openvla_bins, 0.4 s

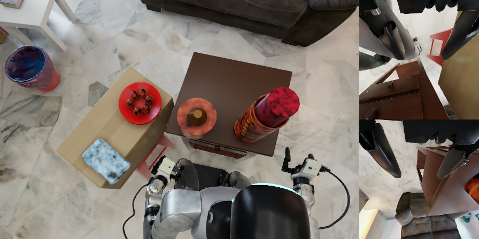R 437 125 839, 23 -77 60, -97 -24 7, 78. L -31 184 946, 34 -43 83, -90 -41 16, 78. Camera 1609, -1 -26 -96

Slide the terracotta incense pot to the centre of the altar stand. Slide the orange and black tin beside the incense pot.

105 130 112 133 122 106 255 127 120 100 146 141 142 255
